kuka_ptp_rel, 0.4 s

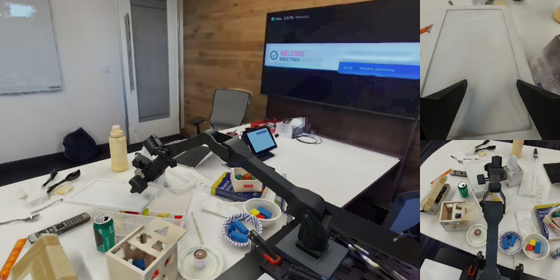R joints 11 158 128 -21 -14 -13, 636 168 142, 56 36 -75, 50 -86 -4, 75. Camera -177 565 659, 68 -66 -34, -69 -73 3

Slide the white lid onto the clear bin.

PTP_REL {A1 0.01, A2 0.66, A3 -0.02, A4 0.65, A5 0.02, A6 0.00}
GRIP(75.6)
